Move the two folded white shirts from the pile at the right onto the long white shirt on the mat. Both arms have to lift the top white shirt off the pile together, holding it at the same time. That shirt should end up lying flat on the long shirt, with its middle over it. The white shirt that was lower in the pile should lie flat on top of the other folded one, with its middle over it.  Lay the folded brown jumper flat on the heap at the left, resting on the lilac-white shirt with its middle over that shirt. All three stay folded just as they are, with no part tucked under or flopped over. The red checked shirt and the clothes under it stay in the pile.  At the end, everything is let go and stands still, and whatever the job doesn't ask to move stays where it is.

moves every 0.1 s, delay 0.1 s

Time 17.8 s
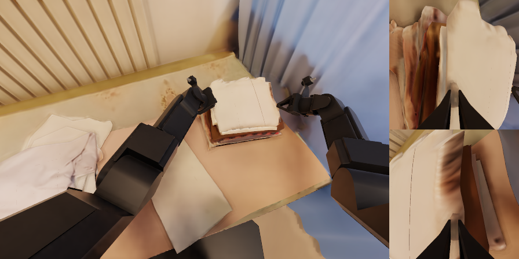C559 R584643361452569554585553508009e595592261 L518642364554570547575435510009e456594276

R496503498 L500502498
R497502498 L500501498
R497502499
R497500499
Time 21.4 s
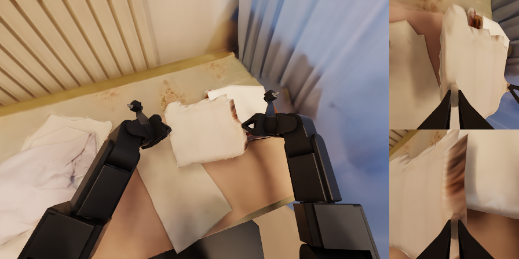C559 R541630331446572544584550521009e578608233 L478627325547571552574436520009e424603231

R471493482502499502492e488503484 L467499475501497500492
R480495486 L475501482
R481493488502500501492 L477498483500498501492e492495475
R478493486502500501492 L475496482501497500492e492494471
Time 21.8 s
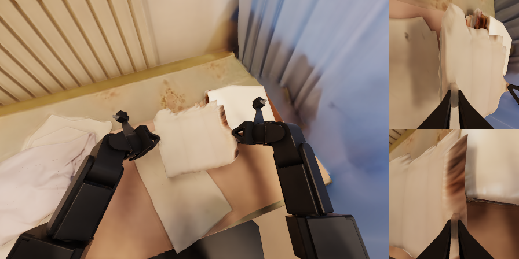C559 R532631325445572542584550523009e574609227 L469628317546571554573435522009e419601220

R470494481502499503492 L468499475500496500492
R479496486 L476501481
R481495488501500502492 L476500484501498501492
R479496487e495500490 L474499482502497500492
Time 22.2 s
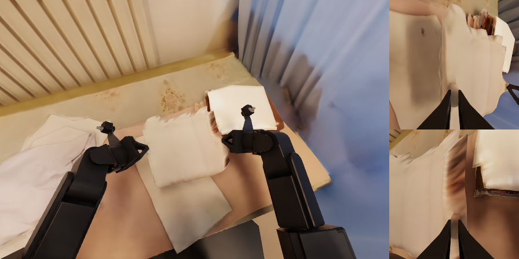C559 R523632318444572541583550525009e570609222 L461628309545570555572435524009e416598209

R471496482502500502492e494500487 L465503475500496502492
R480498485 L476503481
R485505490501500502492 L481510487
R484514492 L480516488501498500492
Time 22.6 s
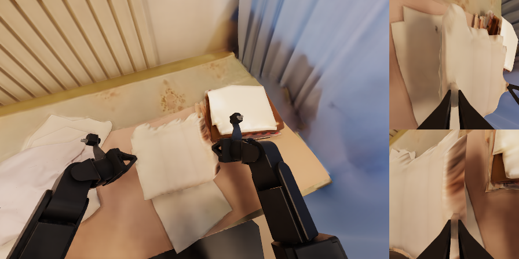C559 R515633312443571541582550527009e568609219 L453629301544570557572435524009e412594199

R482521488499500501492 L473529481497496501492
R487533488497500501492e504499495 L480538484496497501492
R495535496e509499502 L487541492498498501492
R502535499 L491539496497498501492
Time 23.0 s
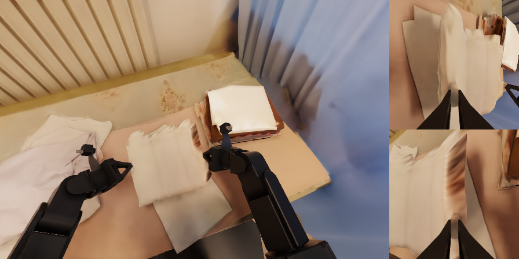C559 R507641308441570541581551530009e567609216 L447638297543569559572435524009e412592194

R510539501 L494541496497498500492
R509541501 L498540500
R509537501 L499539500497499500492
R510536503 L503538502
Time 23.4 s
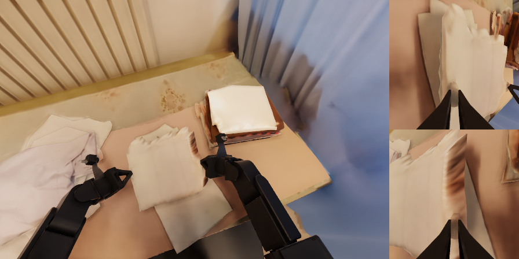C559 R506655306441570540581551529009e568609218 L443652295541570558573436526009e412592195

R511537505 L503538504e514513513
R512532504 L502533503e514511511
R512526502 L502527502498498498492
R509521503 L502522503
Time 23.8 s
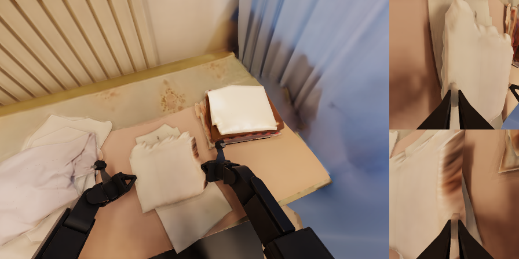C559 R507667307441570540581551529009e569609222 L443664295542571557573436526009e415595198

R508515504500501499514e508499510 L502515504500499499514
R508508503499501499514e508498507 L506507504500499499514
R510505501499502499512 L509501505500499499512
R509503502 L509500505
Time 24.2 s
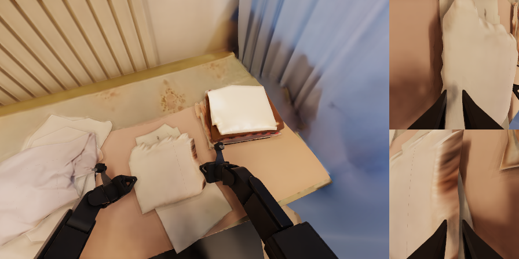C559 R506671307440570540580551530020e571609224 L441669294541571557573437527020e415596200

R508502502 L510499505
R508502502 L509499505
R508502501 L507499505
R511490498 L501488499
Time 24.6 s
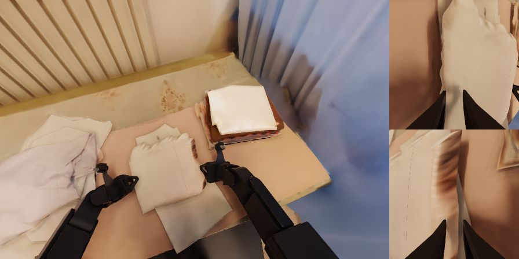C559 R507671307441570540581551529021e571609224 L443669295541571557572436527021e416596200

R513478494 L496477493
R511457496 L494465492
R506443500 L491463489
R499453507505501503500 L489474494
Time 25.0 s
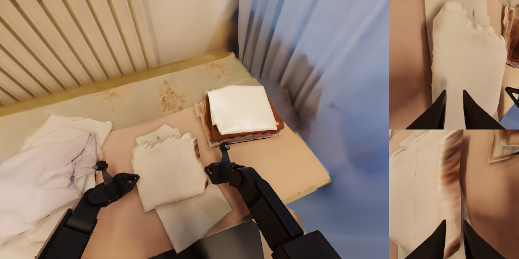C559 R511664304443573537582550527021e573609219 L445661294543570557571435528021e416595197

R499472510505501503500 L489485499
R501492504 L489497497
R501495503 L489499495
R501495503 L489499496
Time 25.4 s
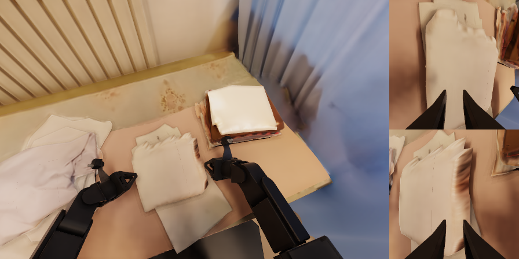C559 R511656305441571539581551529021e574608217 L445657294543569558571434526021e415594195

R501495503 L489499495
R500495502 L492499496
R500496502 L496500497
R499497501
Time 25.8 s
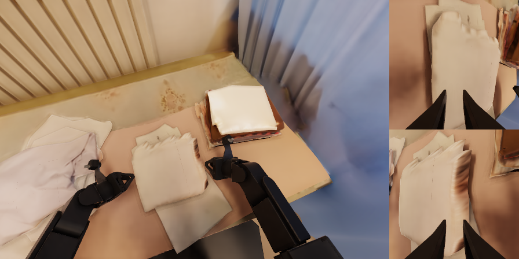C559 R511655306442570540581551528021e574608217 L443657293542570558572436527021e414593194

hold
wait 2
R500476501 L501485500
R502454501 L502471501
R511443513503501501500 L516463515502503500500
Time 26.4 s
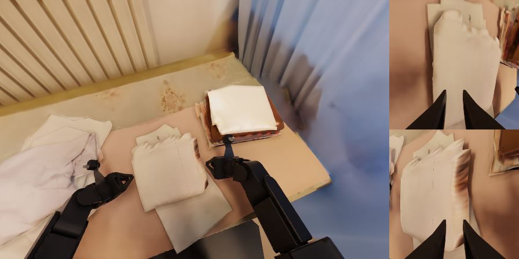C559 R512651305442572538582551527021e574608217 L442654292541572556571436529021e414593194

R522449521503502501500 L527465527503504500500
R528471525502503501500 L534474534504505499500
R532485528502502500500 L540481537505505498500
R534498523499502498500 L539490532503504498500
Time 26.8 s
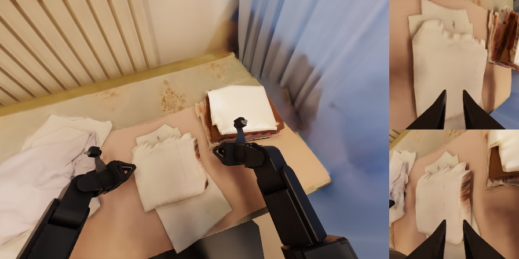C559 R516636308441570541581554524021e572608215 L445645297543572554574437525021e410594197

R522503513 L532494520501503497500
R521505513 L529495521501503498500
R524506515498501499500 L531496525501503499500
R535506523498503498500 L541494532502504498500
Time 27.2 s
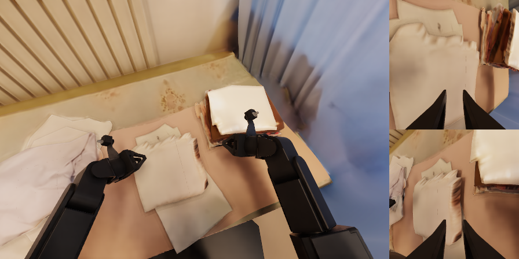C559 R527634317441570541581554524021e580608223 L456642307544572554575437523021e417598206

R524504516498502499500 L531496522501503498500
R522505514497502499500 L528498520500503498500
R524505515497501499500 L530500523499503499500
R534505522498502498500 L540495532501504498500
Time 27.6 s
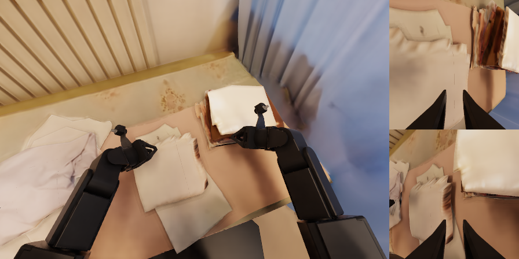C559 R535635323442570541581555521021e584606228 L465642315546572552575437520021e421602215

R526503516 L531494523501503498500
R524505514498502499500 L528497520500503499500e521507523
R524505515497501500500 L531499523500503500500e523507527
R534506521497503498500 L542494531501503497500
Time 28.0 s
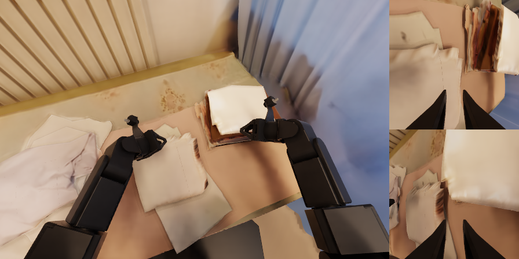C559 R543634329442571541581555520021e588605233 L473641322548572551576437517021e426604225

R526502517499503498500 L531493522501503498500
R523504514498502499500 L527496520500503499500
R525505515497501500500 L531498523500504500500
R535506520497503499500 L541494531501505499500
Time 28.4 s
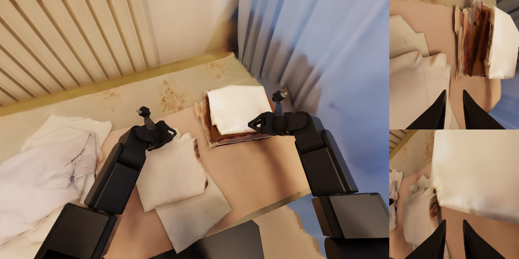C559 R551635335443571541581556517021e591603238 L481640330550571549576436515021e431605234

R528501517499503498500 L532493522501503499500
R524504514498502499500 L529496519500503500500
R525505516497502500500 L532497522500504500500
R535505520496503499500 L541493530500505499500
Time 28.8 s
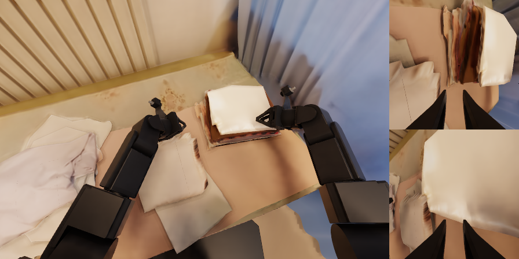C559 R559635341443572541582556515021e595600243 L490639338552571548576436513021e436605243

R527501516498502499500 L532492522501503499500
R525506513498503499500 L530497519501503500500
R523509512497502500500 L529501518500504500500
R526511512496502500500 L533499521500504500500
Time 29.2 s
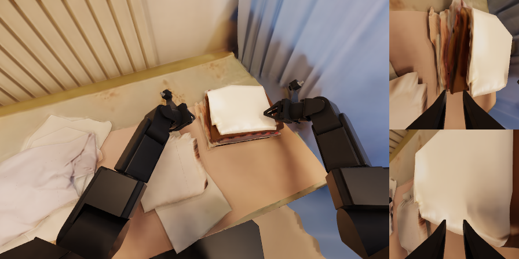C559 R567635347444572541582556513021e598597249 L498639345553571546576436510021e441604252

R525505514498503499500 L530493520501503499500
R520506511499502499500 L526496515501503499500
R516508507 L522499512500503500500
R516508506497502499500 L521498511
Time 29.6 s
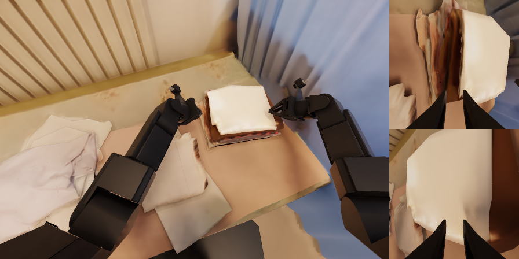C559 R573637352445573541582556511021e600595254 L504640351555571545576436508021e446602260

R514505505498502499500 L521495510501503499500
R511504505 L521495509501503499500
R511505504 L519496508
R512504504 L520494509
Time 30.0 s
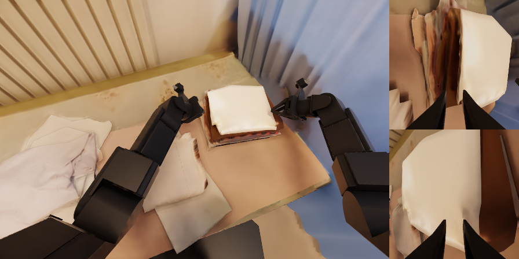C559 R576639354445573541582556510021e601593256 L506641354555571543577436508021e447601263

R512504504498501500500 L521493509501503499500e506492516
R509503503 L519493507501503499500e504492515
R507503502 L512494505502502501500
R505502500 L507496504
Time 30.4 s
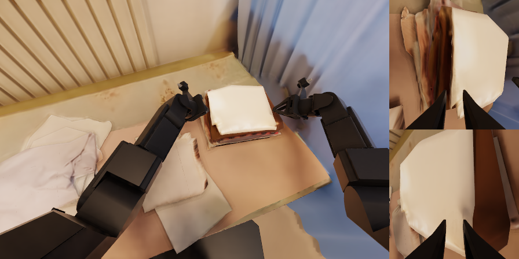C559 R578639355445573541582557509021e602592258 L510640355557571543576435506021e448599266

R505502500 L508496503
R505501500 L507496502
R505501500 L507496502
R504501500 L506496503
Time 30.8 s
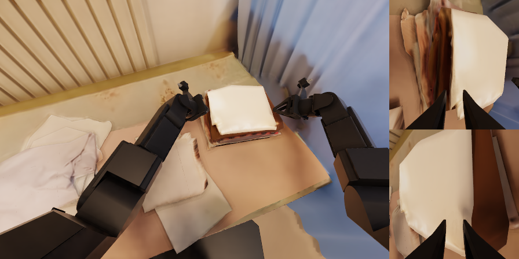C559 R579640355445573541582557508021e602592258 L511640355556570543576435506021e448599266

L505496503
L505497502
L505498500
L504498500
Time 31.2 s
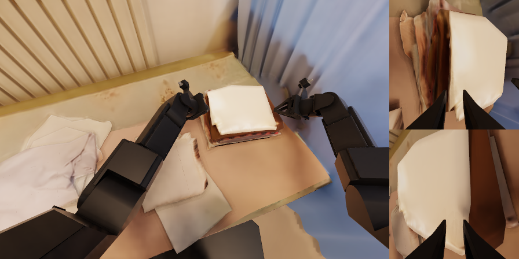C559 R579640355445574540582557508021e602592258 L511640356556570543576436506021e449599267

L502498500
hold
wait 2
R500507507500501499500 L504507502
R500513512 L507513504
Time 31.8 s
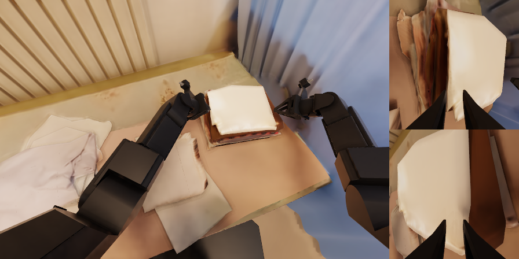C559 R579640356446573541582557508021e602591259 L512639356557570544576435505021e449599268

R499514511 L507516502498501501500
R496515506 L505515502
R494516503 L503513503
R494515502 L503511502
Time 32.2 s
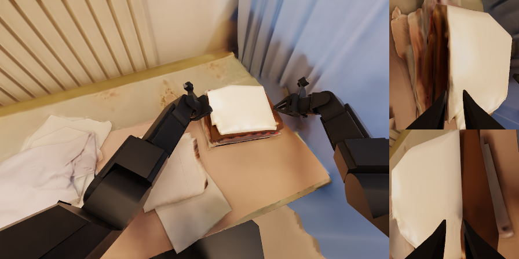C559 R581644360447573542583556507021e602589264 L515644358556571543577436504021e452597270

R492512503 L504510501
R491509503499500500500 L503507501e498495508
R488509501 L503506501e498494509
R486509500 L499507503
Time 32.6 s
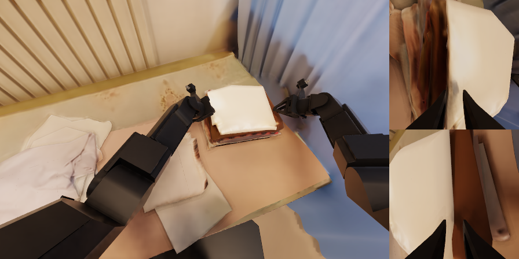C559 R583647361448574542583555506021e602587267 L518647359557570542576435505021e453596272

R485511501 L496509504
R485508501 L496508502
R485505500499498501478 L499504500499500500478
R486504499499498501478 L501501499500500500479
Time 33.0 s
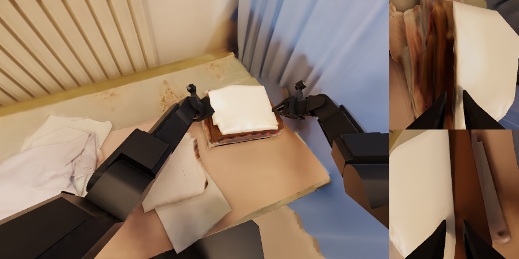C559 R582649362448574542584555506015e602587269 L517649360556571542577436505015e453595275

R487503500499499501491 L501500500500500500491
R487502501
R486502501
R488501501
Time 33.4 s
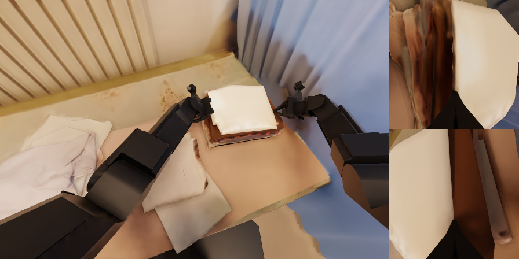C559 R581649361448575542583555506000e601587269 L517649360556571542577437505000e453595275

R494500500
R498499500
R498500500
R498500500
